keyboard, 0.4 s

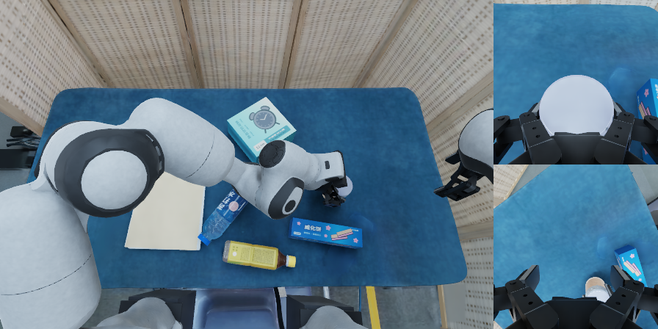R 466 560 199, 0 100 0, -53 0 -85, 85. L 295 759 231, 70 71 -2, 0 -2 -100, 67. Camera 838, 2 93 37, 100 -2 0

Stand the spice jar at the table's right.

L> a1 f9 x40
